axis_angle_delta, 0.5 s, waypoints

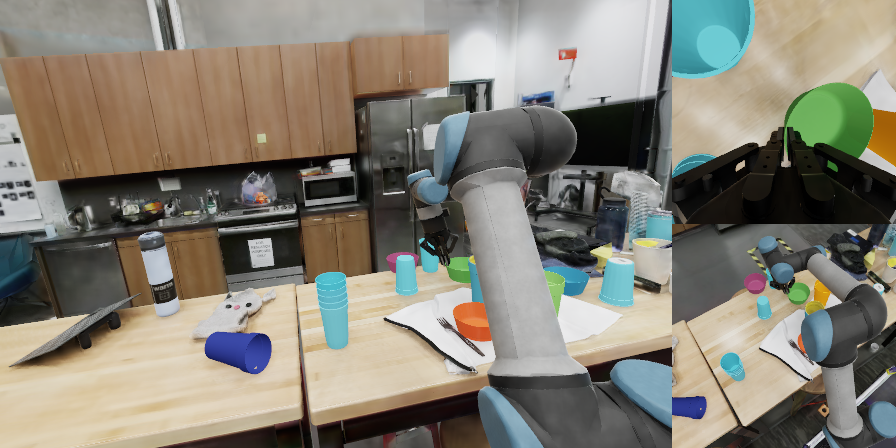R 682 -137 84, -17 -20 -97, -62 -74 26, 4. Camera -211 438 495, 94 -23 -24, -26 -96 -10

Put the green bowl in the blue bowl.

position: 3.8 -6.9 14.8; rotation: 0.05 -0.08 -1.00 2.9; gripper: 0.0
